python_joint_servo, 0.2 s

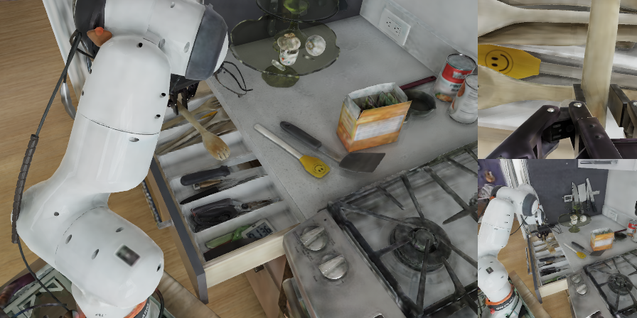R joints 7 35 31 -107 -26 135 -25, 509 361 -66, -3 -4 -100, -97 24 2, 25. Camera -99 -367 762, 51 42 -75, 65 -76 1
arm.servo_j([0.122, 0.613, 0.537, -1.872, -0.446, 2.349, -0.441])
arm.gripper.move(0.025)

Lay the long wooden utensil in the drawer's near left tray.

arm.servo_j([0.063, 0.562, 0.580, -1.970, -0.483, 2.402, -0.636])
arm.gripper.move(0.000)
